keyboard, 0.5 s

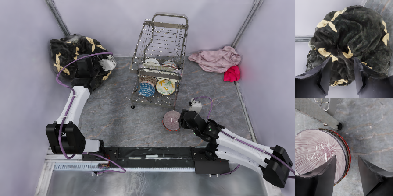R 185 883 350, -20 65 73, 97 26 4, 39. L -309 674 609, 6 40 92, 38 84 -39, 40. Camera 955, -2 87 49, 100 3 0

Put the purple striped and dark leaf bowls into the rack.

R> d3 r6 s2 k1 l1 x39
